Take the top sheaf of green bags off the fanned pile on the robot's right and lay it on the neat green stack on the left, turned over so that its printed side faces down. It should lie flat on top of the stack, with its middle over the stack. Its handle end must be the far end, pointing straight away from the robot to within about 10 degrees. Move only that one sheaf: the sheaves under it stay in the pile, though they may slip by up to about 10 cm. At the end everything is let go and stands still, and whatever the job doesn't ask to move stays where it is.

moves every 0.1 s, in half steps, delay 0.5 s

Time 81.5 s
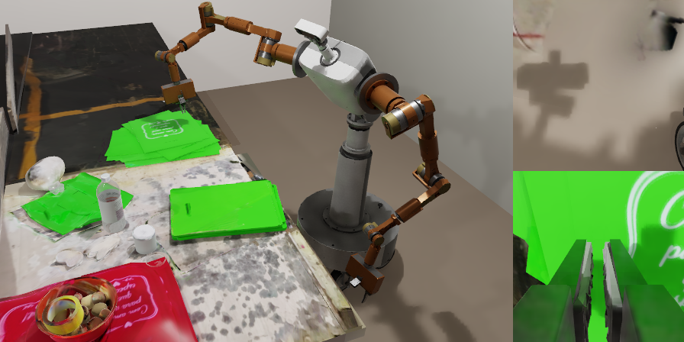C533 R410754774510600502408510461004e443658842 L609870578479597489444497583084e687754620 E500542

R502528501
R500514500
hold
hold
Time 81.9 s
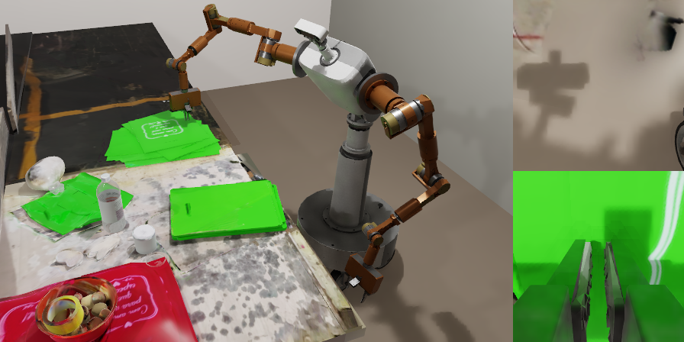C533 R412767781499600500411500455004e449661849 L608870578479597489445497583084e686754620 E500542

hold
R501502498
R500504500
R500504500
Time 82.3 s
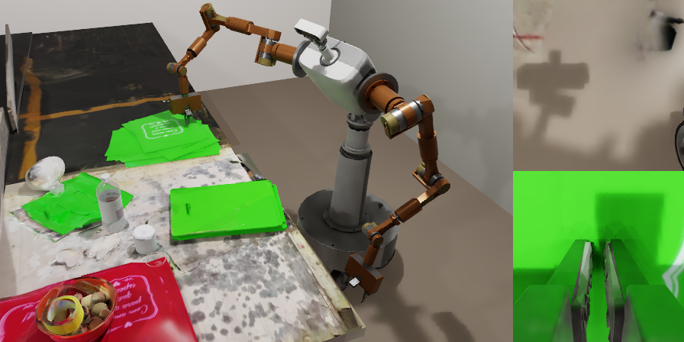C533 R412772781499600500411500455004e446659847 L608870578479597489445497583084e686754620 E500542

R500506500
R501506498
R500504500
R500504500
R501506498498498499500
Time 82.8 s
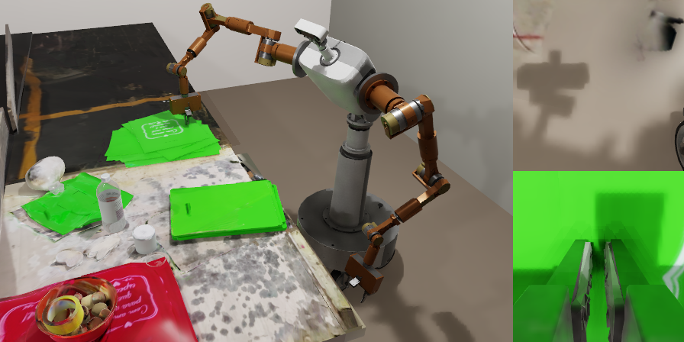C533 R412772781499600500411500455004e446659846 L608870578479597489445497583084e686754620 E500542

R500506500
hold
R500502500
R500500500
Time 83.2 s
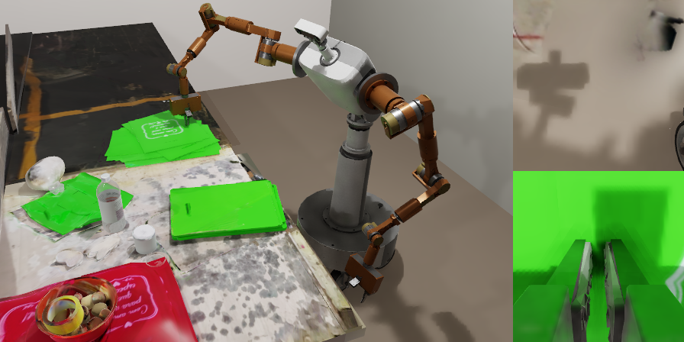C533 R412773781499600500411500455004e446658846 L608870578479597489445497583084e686754620 E500542

hold
hold
hold
R489500495
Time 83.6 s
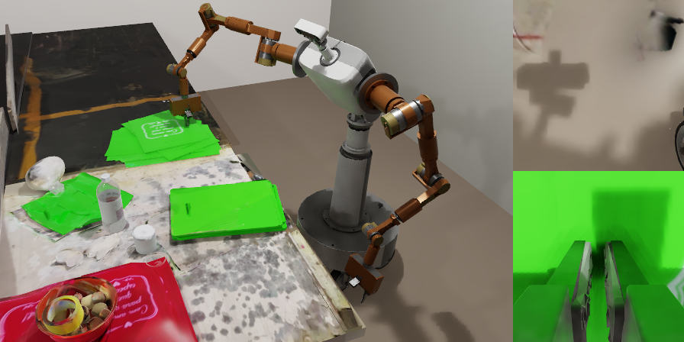C533 R412774781500600499411500455005e445658845 L608870578479597489445497583084e686754620 E500542

R479500489
R475500486
R480500490
R480500490
R479500489
R479500489
R480500490
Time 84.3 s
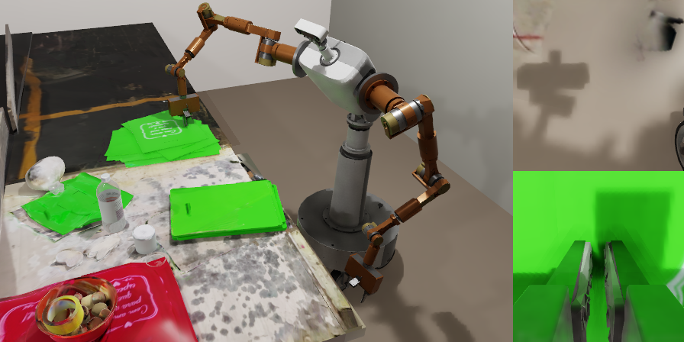C533 R409774780500600499411500455005e443657843 L608870578479597489445497583084e686754620 E500542

R482500491
R484500492
R484500492
R487500491
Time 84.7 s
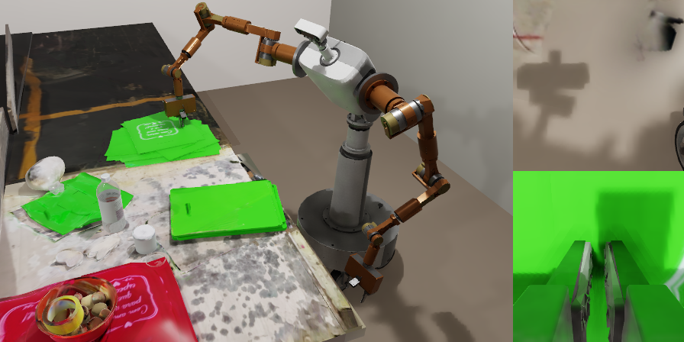C533 R405774778500600499411500455005e440655839 L608870578479597489445497583084e686754620 E500542

R488500492
R490498493
R491500496
R491500496
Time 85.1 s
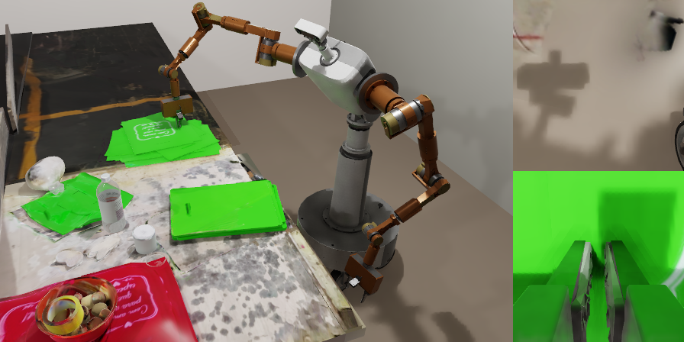C533 R401774776500600499411500455005e438654836 L608870578479597489445497583084e686754620 E500542

R492500495
R493500496
R493500496
R493500496
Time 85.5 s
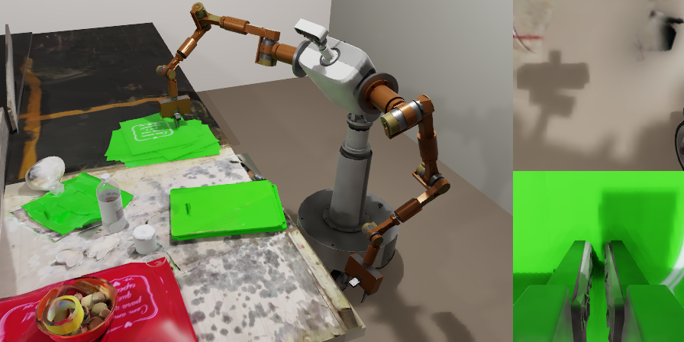C533 R399774775500600499411500455005e436654834 L608870578479597489445497583084e686754620 E500542

R495500497
R495500497
R495500497
R495500497
